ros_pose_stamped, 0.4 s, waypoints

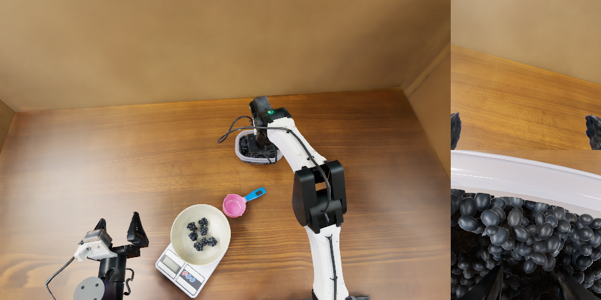R 497 -148 44, 16 0 -99, 6 -100 1, 32. L 246 259 195, 100 3 -8, 5 -97 25, 88. Camera 71 -4 865, 47 -2 -88, -7 -100 -1
right_pose: {position: {x: 0.4968, y: -0.1479, z: 0.0442}, orientation: {x: 0.996, y: 0.030, z: 0.080, w: 0.001}}
right_gripper: {position: 0.0319}
left_pose: {position: {x: 0.2455, y: 0.2586, z: 0.1946}, orientation: {x: 0.728, y: 0.104, z: 0.673, w: 0.074}}
left_gripper: {position: 0.0884}

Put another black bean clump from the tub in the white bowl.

right_pose: {position: {x: 0.4949, y: -0.1479, z: 0.0432}, orientation: {x: 0.997, y: 0.030, z: 0.076, w: -0.001}}
right_gripper: {position: 0.0308}
left_pose: {position: {x: 0.2455, y: 0.2583, z: 0.1949}, orientation: {x: 0.728, y: 0.103, z: 0.674, w: 0.075}}
